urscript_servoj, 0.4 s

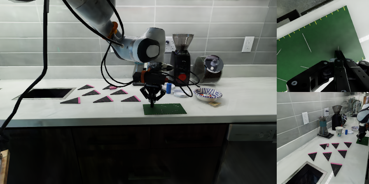R joints -2 39 9 -90 -8 129 -21, 697 72 16, 0 1 -100, -53 85 1, 1. Camera 261 -426 351, 53 76 -38, 82 -58 0
servoj([-0.0278, 0.6724, 0.1538, -1.5699, -0.1336, 2.2486, -0.3658])
rq_move(253)

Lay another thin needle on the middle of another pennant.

servoj([0.0484, 0.6104, 0.1513, -1.5500, -0.1194, 2.1604, -0.1618])
rq_move(255)
